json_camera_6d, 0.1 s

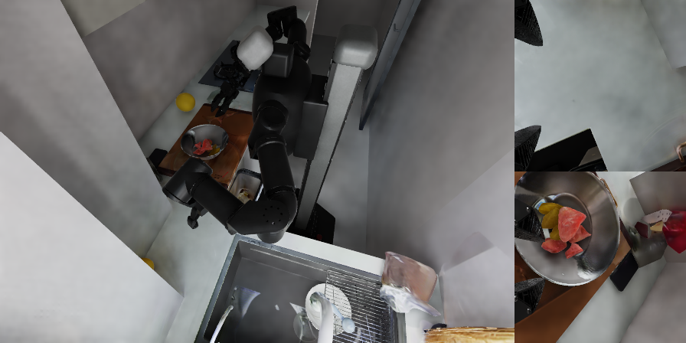R -217 -299 1242, -59 73 34, -54 -67 52, 43. L -200 186 959, -12 57 81, 66 -57 50, 90. Camera 1182, 0 -62 -78
{"right": {"position": [-0.217, -0.299, 1.242], "rotation": [-0.603, -0.124, -0.788, -0.537, -0.668, 0.515], "gripper": 0.043}, "left": {"position": [-0.200, 0.186, 0.959], "rotation": [-0.745, -0.592, 0.307, 0.657, -0.569, 0.495], "gripper": 0.090}}

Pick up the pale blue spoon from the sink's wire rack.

{"right": {"position": [-0.212, -0.311, 1.247], "rotation": [-0.623, -0.170, -0.763, -0.479, -0.688, 0.545], "gripper": 0.040}, "left": {"position": [-0.157, 0.229, 0.929], "rotation": [-0.798, -0.538, 0.272, 0.587, -0.594, 0.550], "gripper": 0.085}}
